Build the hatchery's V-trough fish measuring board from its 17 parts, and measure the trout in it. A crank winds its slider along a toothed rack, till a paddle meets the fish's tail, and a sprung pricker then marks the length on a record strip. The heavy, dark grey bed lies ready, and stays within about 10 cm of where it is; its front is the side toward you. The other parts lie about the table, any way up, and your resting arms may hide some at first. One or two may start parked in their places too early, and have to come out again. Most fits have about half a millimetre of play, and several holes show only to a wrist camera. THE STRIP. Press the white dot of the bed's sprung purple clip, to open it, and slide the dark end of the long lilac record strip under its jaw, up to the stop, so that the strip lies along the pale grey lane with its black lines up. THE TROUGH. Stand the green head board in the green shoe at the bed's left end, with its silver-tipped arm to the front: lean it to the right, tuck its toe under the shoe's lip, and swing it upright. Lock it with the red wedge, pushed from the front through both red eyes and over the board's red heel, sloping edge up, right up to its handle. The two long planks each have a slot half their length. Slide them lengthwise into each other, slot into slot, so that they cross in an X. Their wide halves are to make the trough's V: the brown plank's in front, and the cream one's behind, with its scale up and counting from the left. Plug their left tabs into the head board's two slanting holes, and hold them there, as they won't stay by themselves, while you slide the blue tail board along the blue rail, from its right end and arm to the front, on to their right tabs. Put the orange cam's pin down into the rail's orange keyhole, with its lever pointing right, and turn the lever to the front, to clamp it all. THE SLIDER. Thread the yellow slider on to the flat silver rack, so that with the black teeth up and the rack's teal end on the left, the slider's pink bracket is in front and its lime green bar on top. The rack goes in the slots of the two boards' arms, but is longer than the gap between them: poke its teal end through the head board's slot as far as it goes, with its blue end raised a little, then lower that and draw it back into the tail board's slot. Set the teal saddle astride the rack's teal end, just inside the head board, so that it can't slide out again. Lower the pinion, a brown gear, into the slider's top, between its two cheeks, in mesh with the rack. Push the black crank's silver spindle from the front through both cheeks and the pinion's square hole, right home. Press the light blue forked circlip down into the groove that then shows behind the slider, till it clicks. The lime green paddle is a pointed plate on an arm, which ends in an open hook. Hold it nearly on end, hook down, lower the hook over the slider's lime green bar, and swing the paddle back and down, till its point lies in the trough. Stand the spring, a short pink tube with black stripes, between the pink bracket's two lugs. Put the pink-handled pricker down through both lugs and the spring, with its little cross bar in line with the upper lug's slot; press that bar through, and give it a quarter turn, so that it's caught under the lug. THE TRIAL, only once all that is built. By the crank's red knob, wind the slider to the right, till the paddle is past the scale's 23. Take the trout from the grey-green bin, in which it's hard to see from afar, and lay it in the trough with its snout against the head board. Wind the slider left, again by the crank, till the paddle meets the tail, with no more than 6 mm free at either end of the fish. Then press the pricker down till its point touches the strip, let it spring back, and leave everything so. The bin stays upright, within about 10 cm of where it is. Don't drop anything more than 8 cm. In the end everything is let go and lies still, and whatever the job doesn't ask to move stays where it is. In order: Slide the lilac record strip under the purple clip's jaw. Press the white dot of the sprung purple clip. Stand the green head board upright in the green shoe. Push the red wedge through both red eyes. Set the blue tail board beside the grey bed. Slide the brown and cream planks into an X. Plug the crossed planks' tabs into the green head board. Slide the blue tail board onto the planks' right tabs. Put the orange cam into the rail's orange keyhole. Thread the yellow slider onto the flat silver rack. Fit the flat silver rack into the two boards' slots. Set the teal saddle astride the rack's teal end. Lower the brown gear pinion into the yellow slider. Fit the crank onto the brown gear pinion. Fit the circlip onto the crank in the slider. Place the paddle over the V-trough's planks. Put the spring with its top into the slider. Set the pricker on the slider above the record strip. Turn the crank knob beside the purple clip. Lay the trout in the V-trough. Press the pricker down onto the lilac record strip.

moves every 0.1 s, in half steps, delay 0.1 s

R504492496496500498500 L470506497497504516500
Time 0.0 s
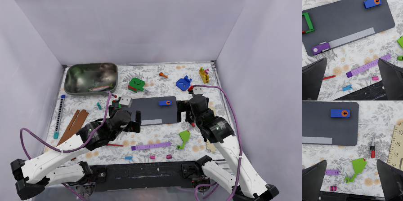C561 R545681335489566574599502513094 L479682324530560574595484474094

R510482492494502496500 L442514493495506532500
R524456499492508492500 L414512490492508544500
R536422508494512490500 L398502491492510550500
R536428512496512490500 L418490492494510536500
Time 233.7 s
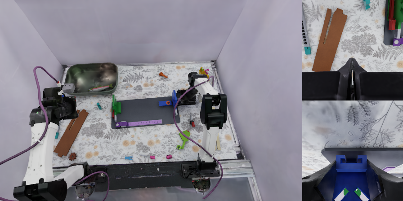C561 R546737378473596496511499401052 L410686334496581558600499507000

R498514500
R498510500
R498506500
hold
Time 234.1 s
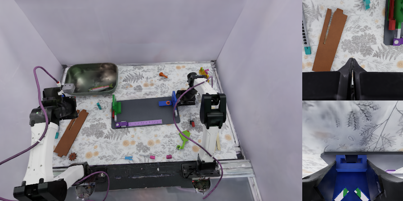C561 R546739378474596496512499401052 L410686334496581558600499507000

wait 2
R496498500
R490496498
R488496499
R484498499
R482498495
R482498491
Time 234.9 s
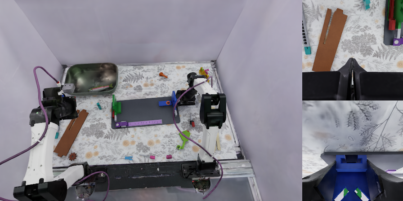C561 R546739378474596496511498401052 L410686334496581558600499507000

R482498491
R484498491498498500490
R486498495
R484498499500498502490
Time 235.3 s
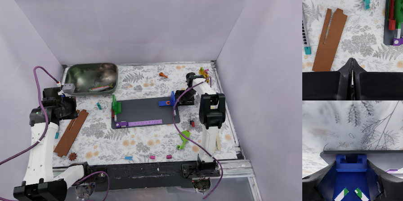C561 R544739378474596496511499401052 L410686334496581558600499507000

R484498493
R482498489
R482498489
R482498491498498500490
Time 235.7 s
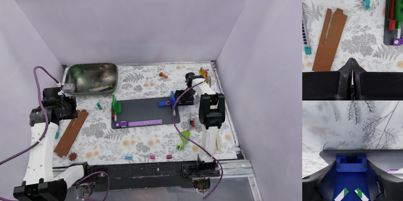C561 R543739378474596496511499401052 L410686334496581558600499507000

R478498493
R474498495
R476498495
R482498495
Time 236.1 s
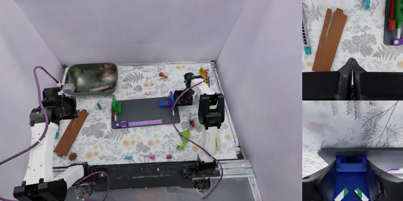C561 R541739378474596496511499401052 L410686334496581558600499507000

R492498498
hold
hold
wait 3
R500498500500500502528 L494502494498486492540
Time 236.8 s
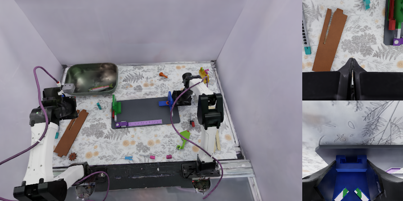C561 R539739378474596496512499401052 L410686334496581558600499507000

R500496500500500502528 L491504488499472486540
R500498500500500502527 L483506479499458480540
L477508473499448478540
L477512469497444474540
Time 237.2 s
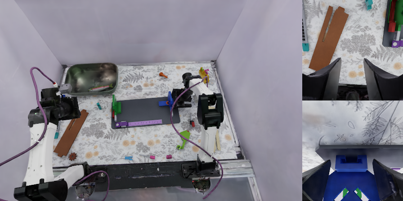C561 R539739378474596496512499401079 L408686333494581558598495517048

L479520467495442472539
L482528465493440472517
L484532465493440470510
L483530467493440470500
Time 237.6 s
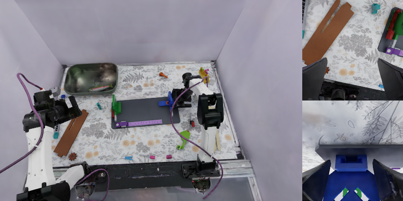C561 R539739378474596496512499401079 L405686330488581557590485540093

L483528467495438470500
R506488494498500498500 L485530469495440470500
R513476489494500498500 L487532469495440470500
R520458491496498498500 L487532469495440472500
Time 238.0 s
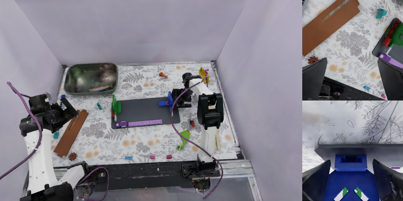C561 R539739377473596495512498401079 L402687326483583554574475562093

R526440497500496496500 L487532471495438472500
R540426500508486490500 L489532471495438470500
R550416496515478487500 L487534471495438470500
R562406493523470481500 L487534471495438470500
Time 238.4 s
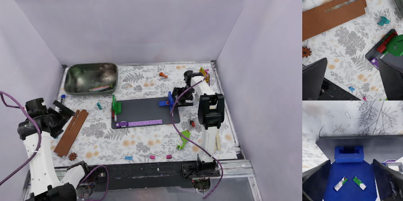C561 R541733377474596492514496401079 L399689323479584549552467578093

R569396489527466477500 L489534471495440470500
R556412493525472479500 L495530478495454476500
R558414491525470477500 L495530480495454476500
R561420487525468475500 L497532480495452476500
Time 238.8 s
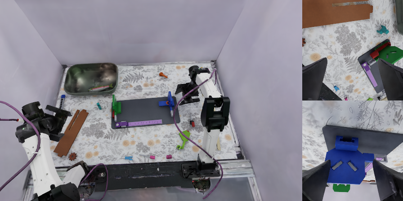C561 R548722377480598498526503403079 L397691321477587545528462588093

R569416481525464473500 L495536476495446472500
R577404481529462471500 L493538474495442470500
R579396480529460469500 L493538474495440470500
R577398477530458467500 L495538474495440470500
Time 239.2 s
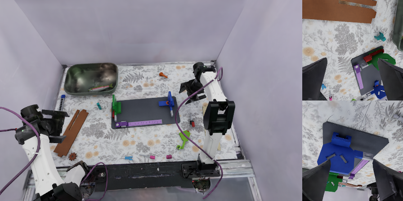C561 R554713374488599504541508409079 L395693319477589540504460591093

R575402471526458465500 L497540476495440468500
R574408465524458465500 L497540476493440468500
R574408463524458465500 L497540476493438468500
R574408461522458465500 L499542476494440466500
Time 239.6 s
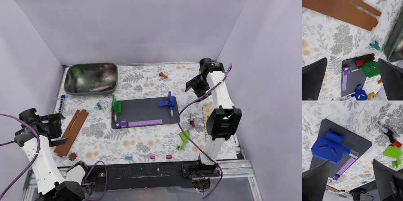C561 R562701370498599512558511419079 L393696316477591534476461589093

R570408459522458465500 L499544476494438466500
R568408459522458465500 L501546474494438466500
R562412455522458465500 L503548476494440466500
R560412455522458467500 L505548476494440464500
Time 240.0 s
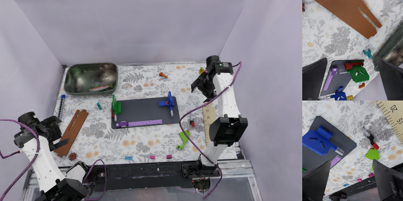C561 R569691364506598520573509433079 L391699314479594528450465579093

R554414456522456467500 L505548476492440464500
R548418456521456469500 L507548476492440464500
R540424460523456471500 L509552476490440461500
R532428459523454473500 L511556476490440459500
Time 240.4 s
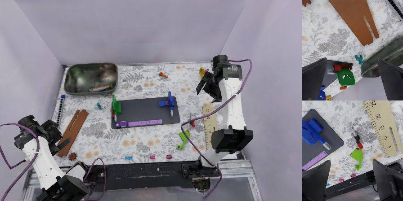C561 R573681357510595529586506450079 L390703312483596523428472563093

R526434463525454475500 L511556476490440459500
R520442467523454477500 L513556479490442459500
R509456472523454481500 L501560486492450464500
R499468480523454485500 L488564495493456468500
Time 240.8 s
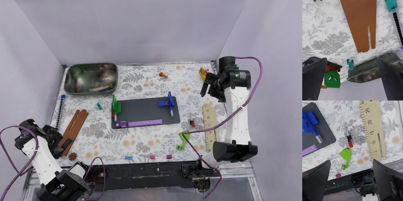C561 R575671351511591541595502469079 L389709310491598517411484543093

R494484490525458487500 L468570509495468476500
R492488506529462489500 L453570522497478484500
R489488516530464491500 L441570527498484490500
R493486526528472493500 L455556522500488492500
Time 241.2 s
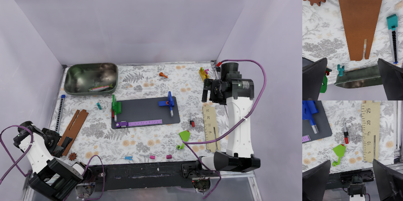C561 R573670345506589546599500487079 L383717311497599513405493531093

R491510528530474493500 L475568511498490490500
R489534528530474495500 L496576504497494488500
R489536524528478495500 L508576496495494486500
R493524526528484495500 L512558493495494486500
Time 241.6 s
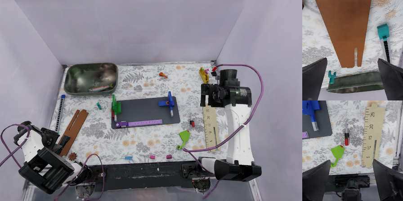C561 R571676343501587550600500499079 L377726314498599512404495529093

R497514530526488495500 L510532494498494490500
R497520524520492497500 L510518494498494492500
R497518520516494497500 L514518491496494490500
R499512520516494497500 L519520489497494488500
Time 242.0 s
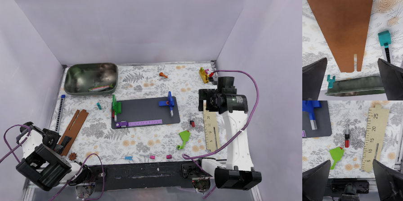C561 R571682342499585552600500503079 L376729315498599512404495529093

R499508520516494497500 L519520487497494488500
R499506520516496497500 L519518487497494488500
R501504518516496497500 L512512491496496492500
R501504518516496497500 L508504496
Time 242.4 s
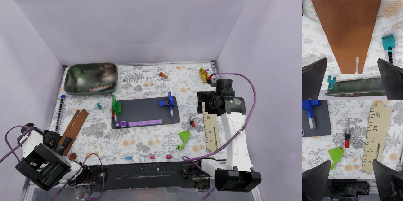C561 R570686341498586552600500504079 L377731314501599512404498527093

R501504516516496497500 L504502498
R501500518516496497500 L504500498
R501494520516496497500 L504500498
R501490522516496497500 L504500498
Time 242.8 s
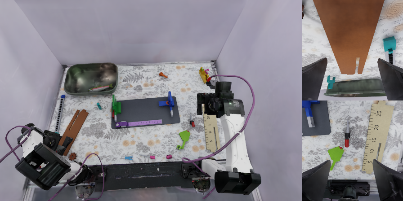C561 R570688341498586552600500504079 L377731314502599512404499526093

R501490522516496497500 L504500498
R501490522514498497500 L504500498
R501490522514498497500
R501490520514498497500
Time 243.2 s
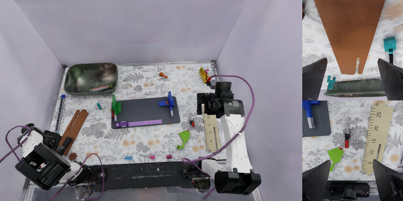C561 R570688341498585553600500504079 L378731313502599511403499526093

R503492516512498497500
R504494510508500498500
R504496506
R502500504
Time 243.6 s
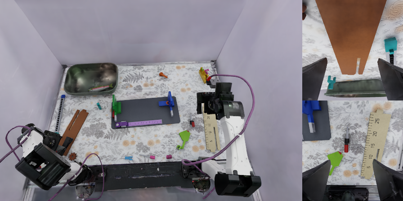C561 R570686343498582558600499506079 L378731313503599511403500526093

hold
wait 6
L500506506
L499512512502500502500
L501522514
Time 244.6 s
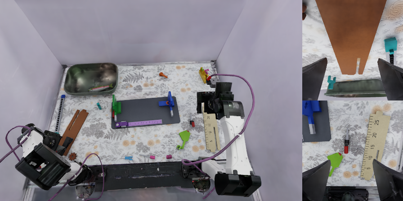C561 R570686344498581558600499506079 L378731313503599511403500526093

L501530518504500502500
L497524516
L493522516
L491518516
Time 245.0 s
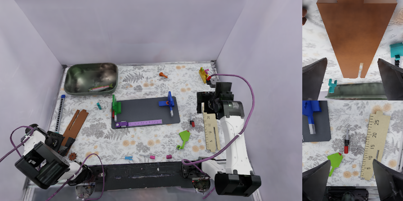C561 R570686344498581558600499506079 L379735314504599511404501526093

L493520516
L495520514502500500500
L497520512
L498520510
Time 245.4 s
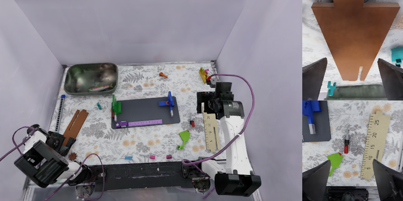C561 R570686344498581558600499506079 L379738314503599511404501526093

L500518510
L498512510
L495506512
L495502512
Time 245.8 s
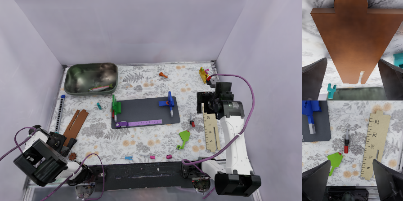C561 R570687344498582558600499506079 L380740314504599510404501526093

L496502510
L498502510
L498502508
L500502506
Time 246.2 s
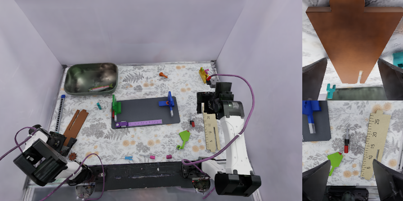C561 R570687343498582558600499506079 L379740315503599511404500526093

hold
hold
hold
L500500498498502498460
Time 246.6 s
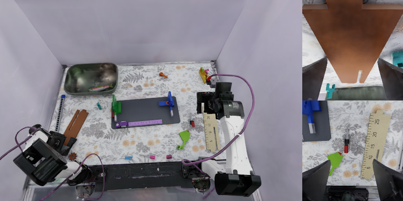C561 R570687343498582558600499506079 L379740316503599512403499526093

L500500498498502498460
L500500498498502498460
L500498498498502500460
L500498498498502500460
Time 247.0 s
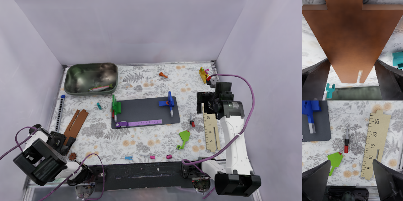C561 R570687343498582558600499506079 L379740316503599512403500526080

L500498498498502500460
L506486492496502496490
L513474489494502494490
L508456492496502496490
L500438498498502500490
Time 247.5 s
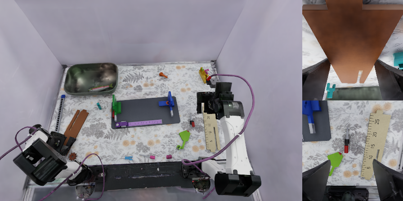C561 R570687343498582558600499506079 L380740315505599511403502526080

L494442504
L488452507504502506490
L492468504504502506490
L494478502
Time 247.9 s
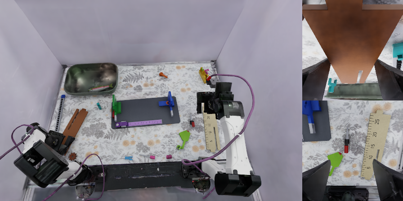C561 R570687343498582558600499506079 L380735315506599510404503526080

L492478504504502506490
L490478506504502506490
L490478506504502506490
L490484506
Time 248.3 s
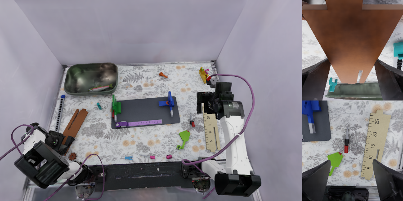C561 R570687343498582558600499506079 L380734315506599510404503526080

L494492504
hold
hold
hold
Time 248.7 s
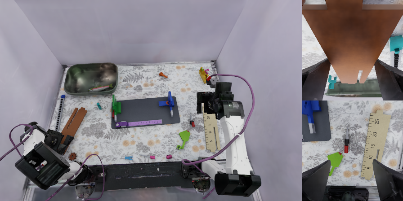C561 R570687343498582558600499506079 L380732315504599511404501527080

hold
R516516509488502497513 L506486504498510500490
R531532519476506495513 L516472511498522498490
R543550532464506494510 L521456523498534498490
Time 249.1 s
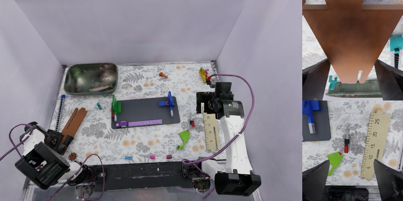C561 R570688344498583556600499505087 L380731316504599511404501529080

R552552540460508492500 L527450531498540498490
R545542530468504493500 L527464523496534496490
R545536524470502493500 L531470519496534494490
R547540520470502493500 L533474518494536494490
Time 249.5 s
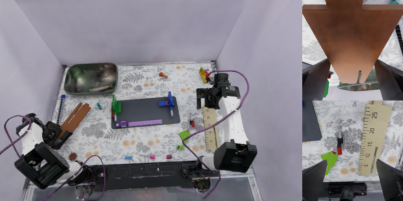C561 R576698351501593537600499500093 L381722322503599512411497545080

R545538520472500495500 L531474517494534494490
R547554516468500495500 L533468524496536496490
R546558510466500496500 L533468522496536496490
R546550510468500497500 L533472518496534496490
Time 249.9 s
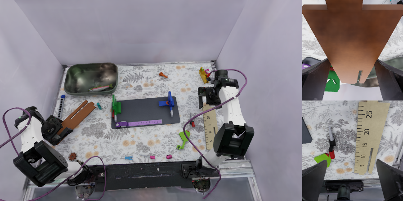C561 R582707355502598522600499498093 L384716326504599511420497560080

R548558506466500498500 L535472518496534496490
R548562500464500498500 L537472516496534496490
R546562496466498500500 L537474516496534494490
R542566492468498501500 L537472514496534496490
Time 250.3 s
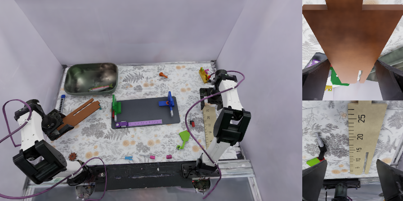C561 R588718358502600505600499495093 L388710330505599511431495573080

R541570490470498503500 L538474512496534494490
R539572490470500503500 L540472512496536494490
R530548491480498501500 L530484507496526494490
R520522491486498499500 L536478510496532494490
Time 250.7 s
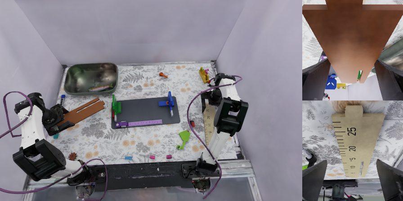C561 R593731359499600491600500493093 L393704333506599511445494583080

R510494490494496500500 L546470510496538496490
R508484492 L557458517498548496490
R508486492 L561456515500552496490
R508486490496494500500 L544474504496536494490
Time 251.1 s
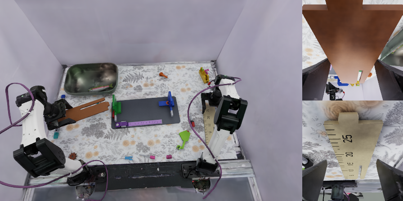C561 R594734358499599488600500493093 L398698336506599511462492592080

R506488492 L542482498494534494490
R504490492 L540486498494532494490
R502494494 L544482502496532494490
R500498496 L532488503498524494490
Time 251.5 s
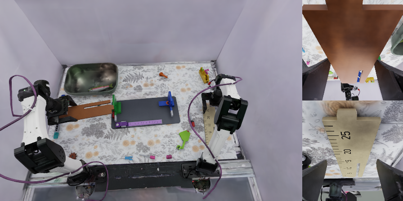C561 R595733358500599487600500495093 L404693337507599510479492597080

L522508503496514494490
L516522503496508494490
L516530507496506494490
L516536509498506494490
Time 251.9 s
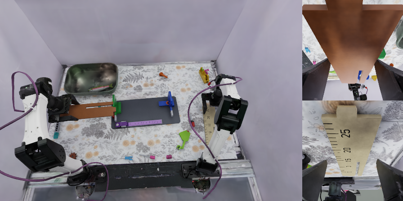C561 R595732357499599486600500496093 L406691337508599510487491599080

L514538509498506494490
L514538511500506494490
L513534513500506496490
L514530511500504496490
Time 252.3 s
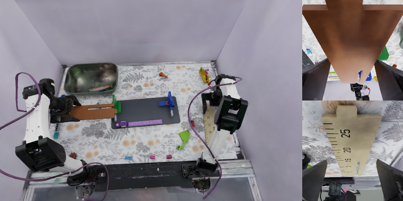C561 R595732357499599486600500496093 L407694338508599509489492599080

L512522509
L508520506
L508518504
L508518502498500494490
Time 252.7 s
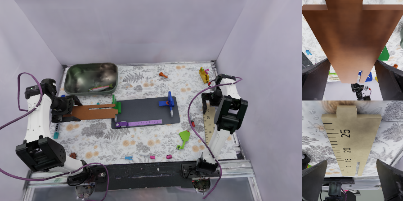C561 R595732357500599486600500496093 L408695338508599509490491599080

L508518502498500494490
L508516502498500494490
L506508504
L504504504
